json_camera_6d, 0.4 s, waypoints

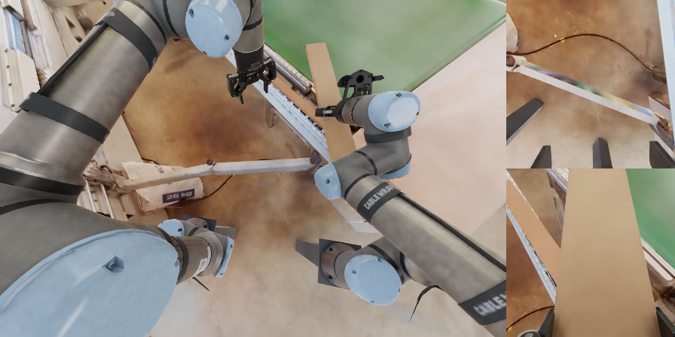R 291 -216 611, 4 -33 94, 100 -5 -6, 82. L 3 -239 549, 9 37 92, 90 -43 9, 87. Camera 773, -8 -35 -94
{"right": {"position": [0.291, -0.216, 0.611], "rotation": [-0.071, -0.941, -0.331, 0.997, -0.053, -0.063], "gripper": 0.082}, "left": {"position": [0.003, -0.239, 0.549], "rotation": [-0.430, -0.822, 0.372, 0.898, -0.431, 0.086], "gripper": 0.087}}

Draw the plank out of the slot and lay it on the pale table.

{"right": {"position": [0.466, -0.231, 0.595], "rotation": [0.197, -0.908, -0.371, 0.944, 0.278, -0.180], "gripper": 0.062}, "left": {"position": [0.002, -0.240, 0.549], "rotation": [-0.429, -0.823, 0.372, 0.899, -0.429, 0.087], "gripper": 0.088}}
